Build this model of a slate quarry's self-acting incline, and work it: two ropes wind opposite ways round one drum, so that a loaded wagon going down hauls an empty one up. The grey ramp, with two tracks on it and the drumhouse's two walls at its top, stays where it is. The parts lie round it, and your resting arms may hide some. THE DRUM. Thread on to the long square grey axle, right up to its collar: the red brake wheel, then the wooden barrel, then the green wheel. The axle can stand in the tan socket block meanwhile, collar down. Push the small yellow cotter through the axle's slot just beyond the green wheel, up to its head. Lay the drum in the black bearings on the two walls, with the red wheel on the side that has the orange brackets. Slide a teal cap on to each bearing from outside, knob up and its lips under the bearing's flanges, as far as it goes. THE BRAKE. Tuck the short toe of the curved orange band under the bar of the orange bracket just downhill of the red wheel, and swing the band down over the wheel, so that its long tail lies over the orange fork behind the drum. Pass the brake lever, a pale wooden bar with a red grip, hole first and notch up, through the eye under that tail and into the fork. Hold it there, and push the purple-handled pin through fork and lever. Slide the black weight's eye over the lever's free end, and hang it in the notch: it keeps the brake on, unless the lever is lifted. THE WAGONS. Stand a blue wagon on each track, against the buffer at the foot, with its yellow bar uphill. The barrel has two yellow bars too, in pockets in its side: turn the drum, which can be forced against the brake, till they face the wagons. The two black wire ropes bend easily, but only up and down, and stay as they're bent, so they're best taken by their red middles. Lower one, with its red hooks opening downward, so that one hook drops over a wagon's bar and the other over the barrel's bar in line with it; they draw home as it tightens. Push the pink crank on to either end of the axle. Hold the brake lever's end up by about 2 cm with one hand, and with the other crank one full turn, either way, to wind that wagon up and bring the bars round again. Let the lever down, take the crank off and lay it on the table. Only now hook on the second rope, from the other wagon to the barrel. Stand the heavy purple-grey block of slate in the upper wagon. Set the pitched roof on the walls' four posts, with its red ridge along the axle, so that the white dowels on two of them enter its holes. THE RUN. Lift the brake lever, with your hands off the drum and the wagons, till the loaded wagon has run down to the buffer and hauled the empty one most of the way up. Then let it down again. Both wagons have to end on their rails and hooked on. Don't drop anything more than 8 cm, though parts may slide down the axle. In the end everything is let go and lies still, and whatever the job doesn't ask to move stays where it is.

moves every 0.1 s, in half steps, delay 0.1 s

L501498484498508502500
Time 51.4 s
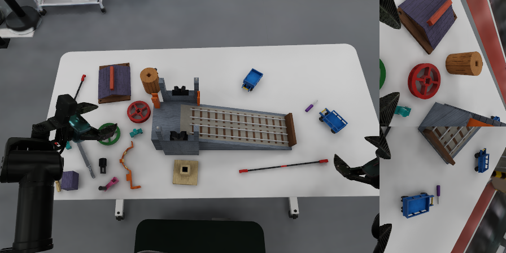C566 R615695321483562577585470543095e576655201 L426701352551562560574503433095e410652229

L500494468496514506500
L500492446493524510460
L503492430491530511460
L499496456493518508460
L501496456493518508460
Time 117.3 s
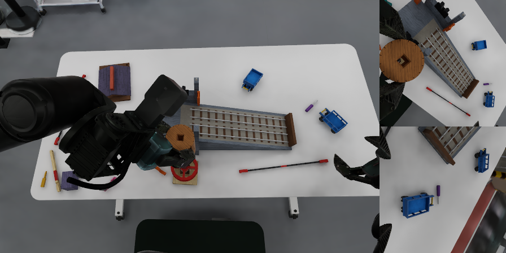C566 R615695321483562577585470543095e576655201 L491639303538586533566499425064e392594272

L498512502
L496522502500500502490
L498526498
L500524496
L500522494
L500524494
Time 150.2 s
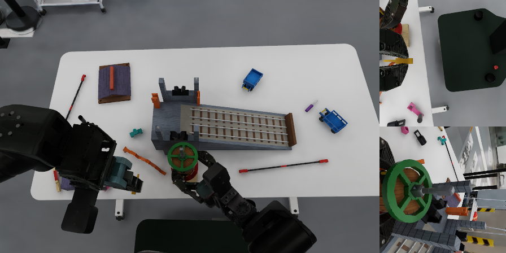C566 R487684306440545566575504566064e576654195 L460668281513599492402514517009e378599252

L558486500500498504492
L574482497
L546490495
L544496501500498504492
L557498510501494508492
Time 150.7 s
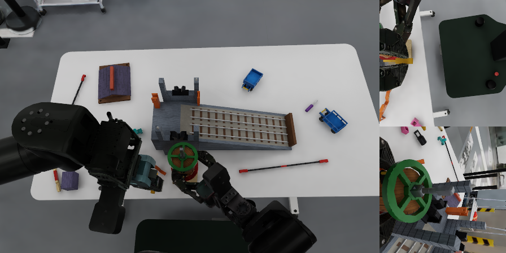C566 R487684306440545566575504566064e576654195 L472665281511599492402512515009e386602263

L566498509502498506492
L540500507e535486539
L529506512504498504492e530478534
L523508520505496508492
L525510516503496508492
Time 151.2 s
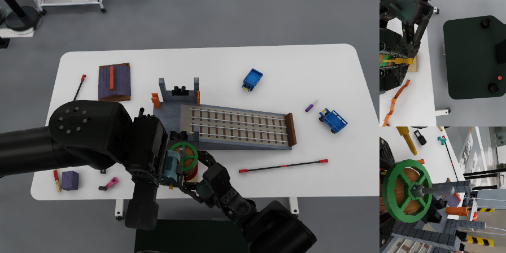C566 R487684306440545566575504566064e576654195 L484665284506600495401507512009e395601273

L521508514502496506492
L517506511e523476522
L510506507e513468517
L503504510504498506492
L505508510502498506492
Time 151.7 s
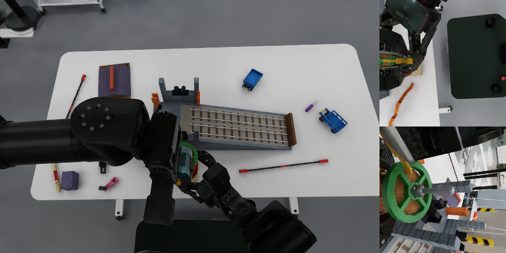C566 R487684306440545566575504566064e576654195 L488666287503600496401503510009e401598278

L509508511502498504492
L507508511502498504492e517480515
L505508508502498504492e515474513
L500504506
hold
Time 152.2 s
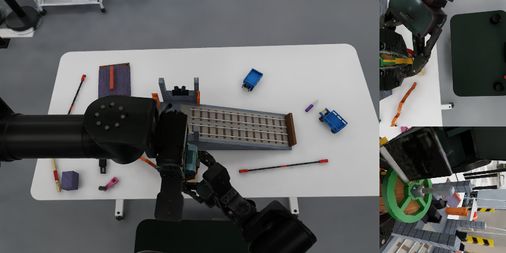C566 R487684306440545566575504566064e576654195 L490667289499600498400499508009e405595281

hold
hold
L498504502498500500491
L494504506496498498492
L495502512
L497500516e502482504
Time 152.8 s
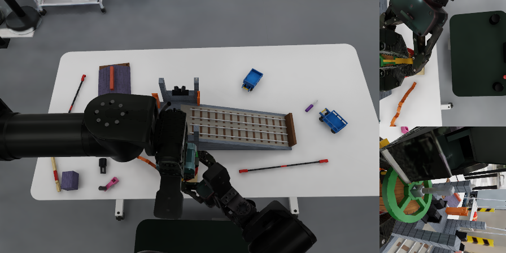C566 R487684306440545566575504566064e576654195 L489668289500600496400500508009e405595281

L501500512e506480506
L499500512
L499502508
L499502508
L501500510
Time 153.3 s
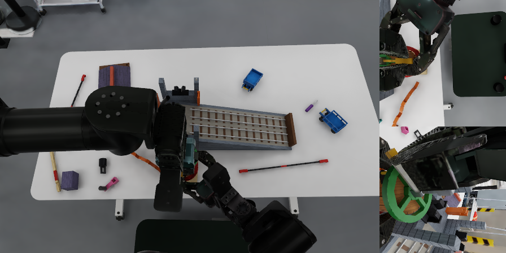C566 R487684306440545566575504566064e576654195 L489668292500600496400500507009e405592282

L501500510
L502500506e504488504
Le504488502
hold
hold
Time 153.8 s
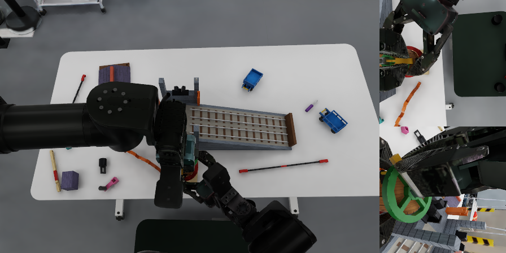C566 R487684306440545566575504566064e576654195 L489668293500600496400500507009e406591282

hold
L500502506
L501502514498500500492
L501500510
L501500512
L501502512498502502492
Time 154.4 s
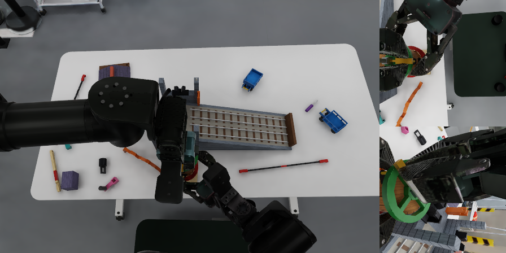C566 R487684306440545566575504566064e576654195 L489668295500600495400500507009e406591283

L501502512
L501502512
L501502514
L501500512e504488504
L500500506e502488502
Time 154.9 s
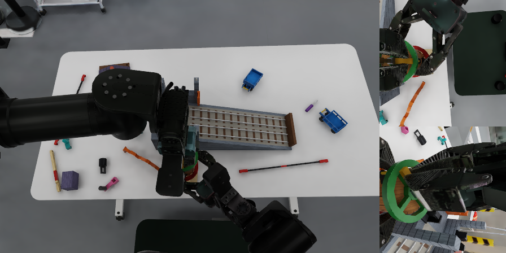C566 R487684306440545566575504566064e576654195 L489668298499600494400500508009e408590284

L500502506
L500502506
L500502506
L500502506
L500502506
L500502506
L500502506
L500502506
L500502506
L500502506
L500502506
L500502506
L500502506500500500514
L500502506500500500514
L500500504500498500511
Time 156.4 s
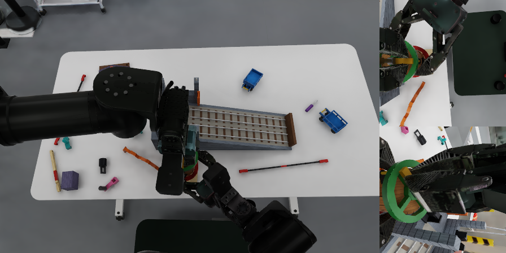C566 R487684306440545566575504566064e576654195 L489668298499600493400500509014e408589284

hold
hold
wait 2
L500478500
L500454502
L504450506
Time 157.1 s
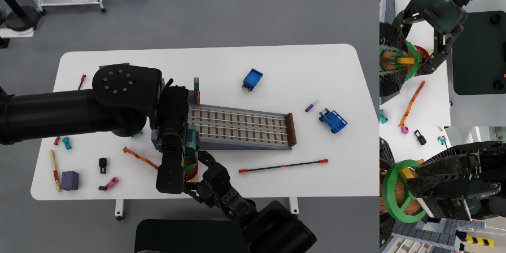C566 R487684306440545566575504566064e576654195 L489666298499600493400499508021e408588284

L504456506
L495460516505496492500
L488458529507492486500
L477458544511486483511
L472458550513482481511
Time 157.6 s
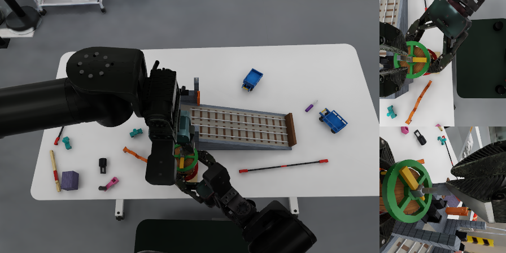C566 R487684306440545566575504566064e577654195 L488655302505600496400505504022e403584281

Re512498505 L473466542511486485508
R500490500e511498509 L469480546509484489500
R500478500 L460492553509478491500
R500472502 L456494557509476493500
R498462506 L454508551506478496500
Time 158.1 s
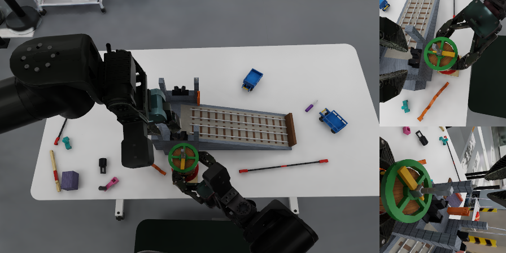C566 R488684305440547565575504566064e577654196 L480650315516598507402517489031e393583273

R497454510506500502490 L450522549506478498500
R495448514506502504490 L447530546504478500500
R497458514506502504490 L464522528502486500500
R497458514506502504490 L469532520500490502500
R499454512506500502490 L460546521500488504500
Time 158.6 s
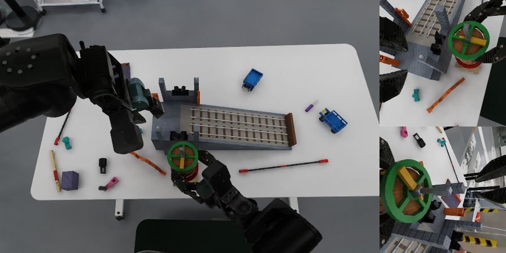C566 R488680304440547565575504566064e577655198 L469654325516598514405519475031e388585269

R497446514506500504490 L450556523500486506500
R499460512506502504490 L467538514500492504500
R499464512506502502490 L471542512500494506500
R499466508 L465554516501492508500
R497462510506500504490 L461564515499490510500
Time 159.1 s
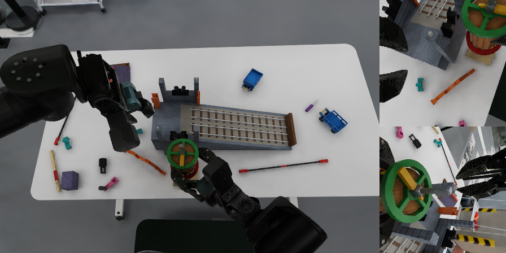C566 R488674305440547565575504566064e576655199 L460665330510598516406515468031e387588268

R495468510506500504490e507500515 L475542508498494506500
R495462508508498505490e517498517 L477544508500496506500e504526502
R494452504512492505490 L471556514501494510500e508532503
R492448503514490505490 L467568510499494512500
R498462506510496503490 L483540507500496506500
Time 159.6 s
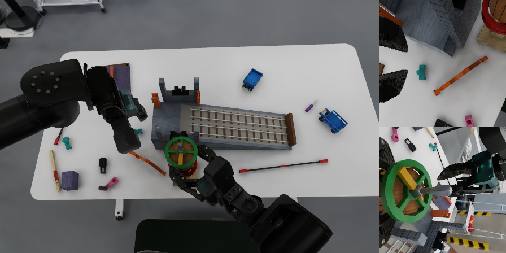C566 R487669305437544564572503569064e579655202 L452679333501599516408507463031e388594268

R492444503516490505490 L486540505500496506500
R486420499524482506490 L481548511501496508500
R490426501522486506490 L482548505499496508500
R488426503524486504490 L486536503500496506500
R484418501530482502490 L492530505502498506500
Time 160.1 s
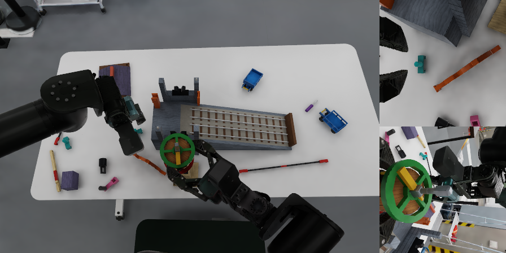C566 R484658304429534561564495577064e586653205 L448689335494598517409502460031e391597270

R486430501524486502490 L494522504
R486438505526486498490 L498512500
R483426509534484496490 L498504502
R487428515537484493490
R489440517537484491490
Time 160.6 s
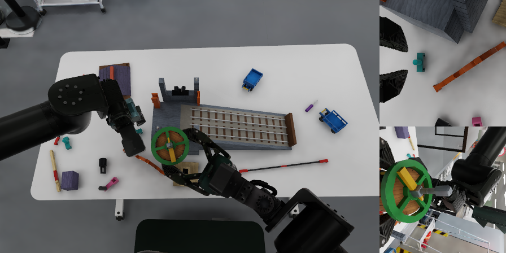C566 R481643305421523557552474582064e593649214 L447692335492598517409500459031e392599271

R490448523537484489490
R492458528537486485490
R496464532537488483490
R496468532535488482490
R497474536533488482490e511482545
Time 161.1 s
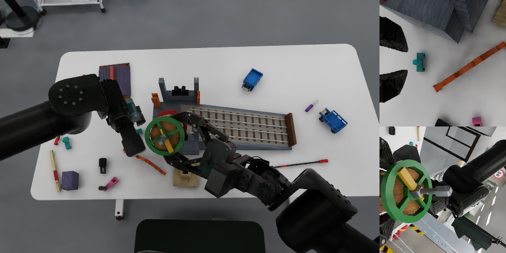C566 R480636311417518553535444575064e600644226 L447692335492598517409500459031e392599271

R499478538533488480490e509482543
R501484540533490480490
R503486540534490478490
R503492540532490478490
R503494540532490478490
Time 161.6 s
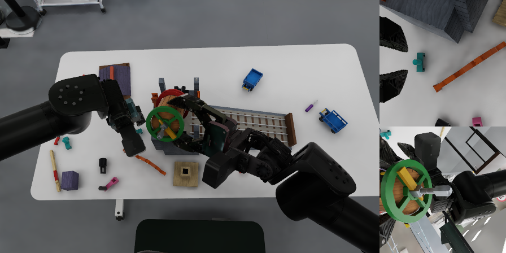C566 R480635320416521550516422560064e602639236 L447692335492598517409500459031e392599271

R503498540532488476490
R503500540532488476490
R503504540532490476490
R503508536530488476490
R502512534530486476490
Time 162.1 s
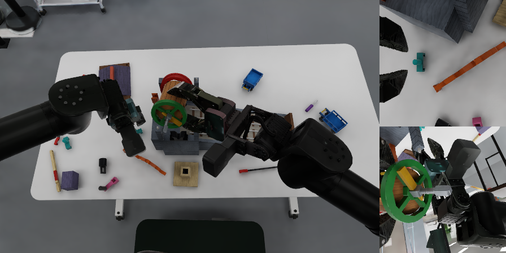C566 R482640331417528548489407535064e603633246 L447692335492598517409500459031e392599271

R503516536530488476490
R502528530528486478490
R498534524528482478490
R497542518524484480490
R495536510517486485490e487500517
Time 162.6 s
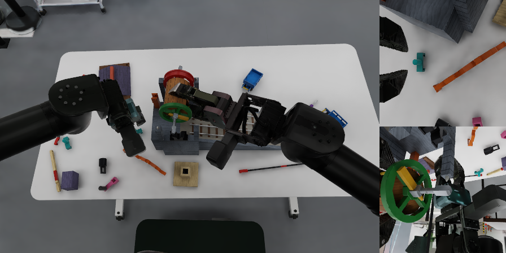C566 R484651339419537546463407510064e603629253 L447692335492598517409500459031e392599271

R494518502511490493490e489504509
R494508504506494500490
R494510502
R494516498
R492510495
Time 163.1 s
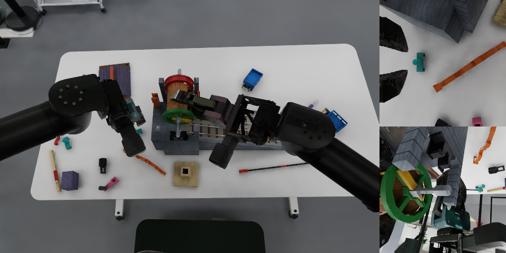C566 R484660340419540544457410502064e601629255 L447692335492598517409500459031e392599271

R490502495
R490498497
R492498495
R492500495
R492500495
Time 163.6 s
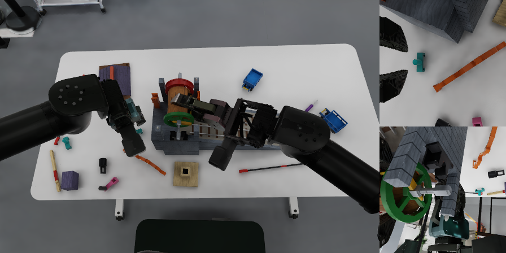C566 R484664340419540544457410502064e600630255 L447692335492598517409500459031e392599271

R492500497
R492496497
R492490497
R492486495
R490484495
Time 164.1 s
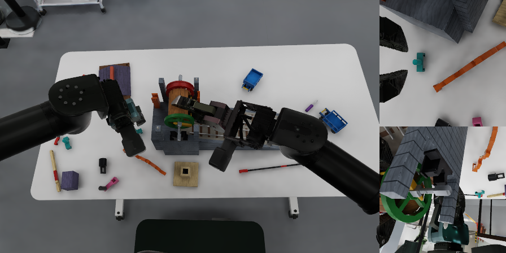C566 R484666340419540544457410502064e600631254 L447692335492598517409500459031e392599271

R490484497
R494488498
R496490500
R498492500
R500494502
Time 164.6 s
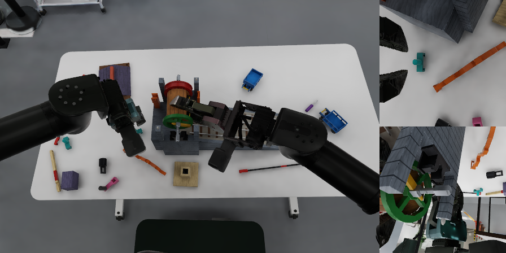C566 R483665339418538543458409501064e599631255 L447692335492598517409500459031e392599271

hold
hold
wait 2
R502512500
R504522498500502502490
R502530496
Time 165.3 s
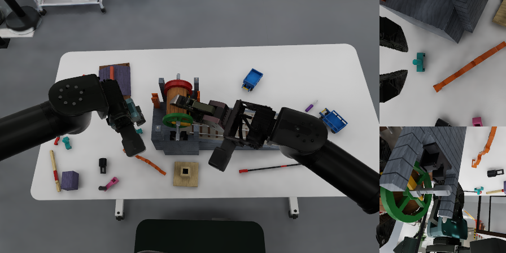C566 R483665340418537543459409501064e599631255 L447692335492598517409500459031e392599271

R500530494
R500520498
R500520496
R500524496
R500526494
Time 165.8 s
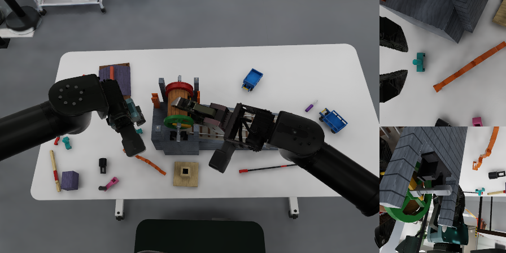C566 R484667340418536544460408500064e599632254 L447692335492598517409500459031e392599271

R501532492
R503536492
R503536492
R505534492
R507534492496500496490
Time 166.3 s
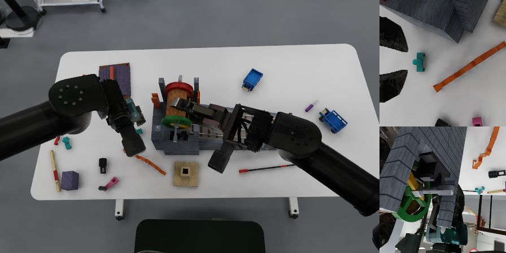C566 R483668340417534544462408499064e598633254 L447692335492598517409500459031e392599271

R507534492496500496490
R507534492496502494490
R507534492496502494490
R507534492494502494490
R507534492494500494490
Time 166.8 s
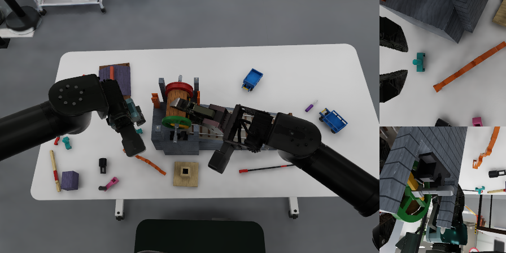C566 R483668340417533544462407498064e598633254 L447692335492598517409500459031e392599271

R507534492494500494490
R506534494494502494490
R506534494494502494490
R507534492496502494490
R507534492496502494490
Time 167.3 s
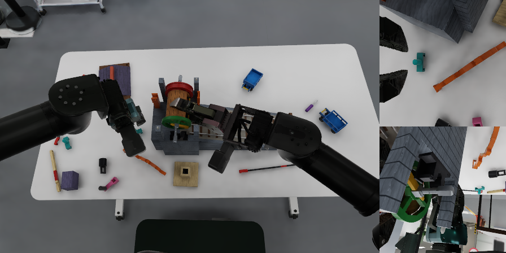C566 R483668340417534544462408499064e598633254 L447692335492598517409500459031e392599271

R507534492494500494490
R507534492494500494490
R506534494494502494490
R507534492496502494490
R507534492496502494490
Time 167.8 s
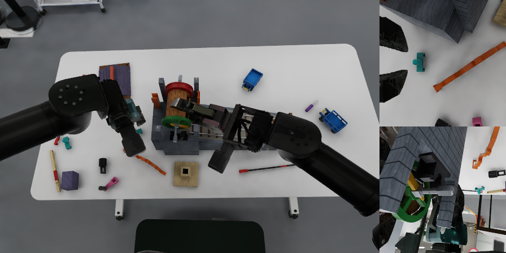C566 R483668340417534544462408499064e598633254 L447692335492598517409500459031e392599271

R507534492494500494490
R507534492494500494490
R506534494494500494490
R507534492496502494490
R507534492496502494490
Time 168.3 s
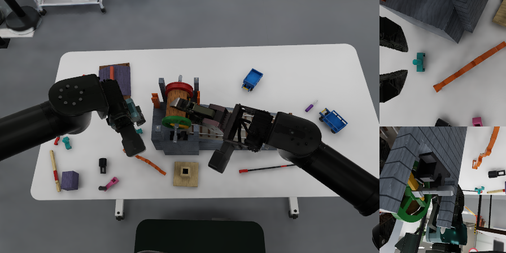C566 R483668340417534544462408499064e598633254 L447692335492598517409500459031e392599271

R507534492494502494490
R507534492494500494490
R507534492494500494490
R507534492496500494490
R507534492496502494490
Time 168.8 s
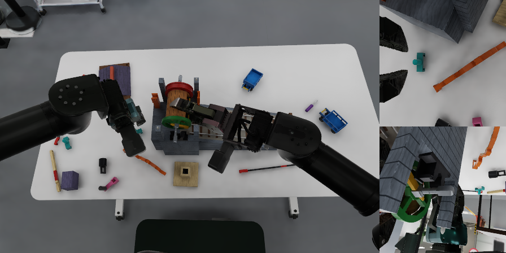C566 R483668340417534544462408499064e598633254 L447692335492598517409500459031e392599271

R507534492494502494490
R507534492494502496490
R507534492494500494490
R507534492494500494490
R507534492496502494490
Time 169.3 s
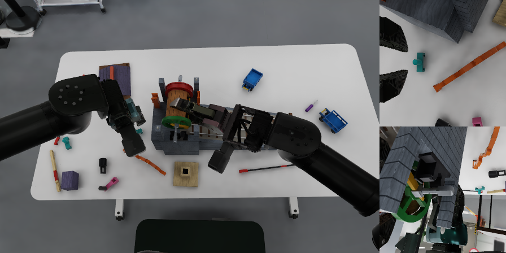C566 R483668340417534544462408499064e598633254 L447692335492598517409500459031e392599271

R507534492496502494490
R507534492494500494490
R507534492494500494490
R507534492494502494490
R507534492496502494490
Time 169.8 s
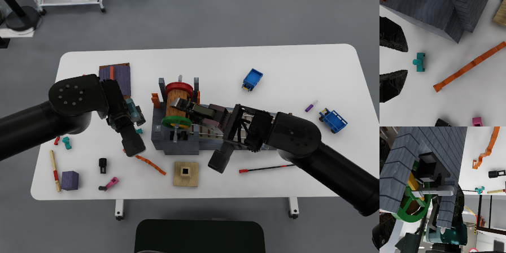C566 R483668340417534544462408499064e598633254 L447692335492598517409500459031e392599271

R507534492496500496490
R507534492494500496490
R507534492494502494490
R507534492494502494490
R507534492494500494490
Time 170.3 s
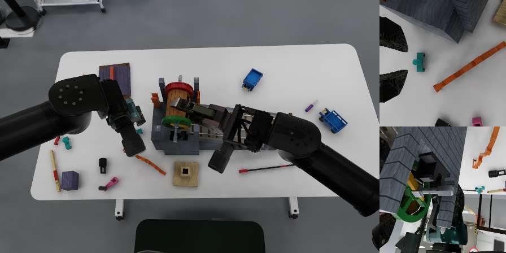C566 R483668340417533544462407499064e598633254 L447692335492598517409500459031e392599271

R507534492496500494490
R509534493496502494490
R509534493494502494490
R507534492494500494490
R507534492494500494490
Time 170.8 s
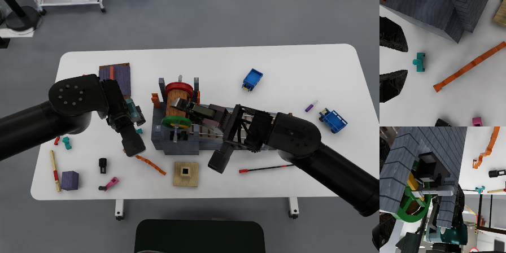C566 R483668340417533544462407499064e598633254 L447692335492598517409500459031e392599271

R507534492496502494490
R507534492496502494490
R507534492494500494490
R507534492494500494490
R507534492494502494490
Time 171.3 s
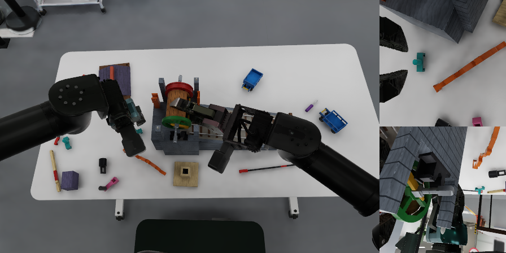C566 R483668340417534544462408499064e598633254 L447692335492598517409500459031e392599271

R507534492496502494490
R507534492496502494490
R507534492494500494490
R507534492494500494490
R509534493494500494490
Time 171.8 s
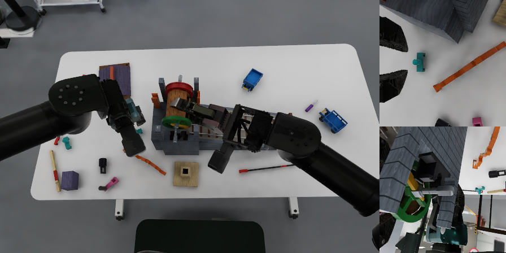C566 R483668340417534544462408499064e598633254 L447692335492598517409500459031e392599271

R507534492496502494490
R507534492496502494490
R507534492494500494490
R507534492494500494490
R509532493494502494490
